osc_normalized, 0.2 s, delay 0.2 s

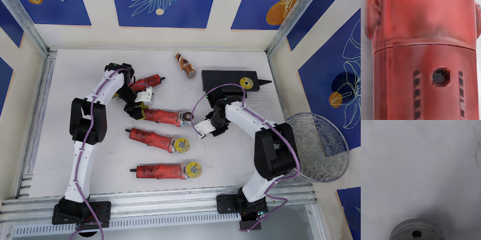R 314 -219 33, 2 0 -100, 90 43 2, 25. L 399 80 33, -35 -55 -76, -94 20 28, 50. Camera -18 23 925, 39 -10 -91, -6 -99 9

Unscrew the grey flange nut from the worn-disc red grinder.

[-0.002, 0.007, -0.018, -0.003, 0.009, 0.003, 1.00, 0.000, 0.000, 0.000, 0.000, 0.000, 0.000, 0.82]
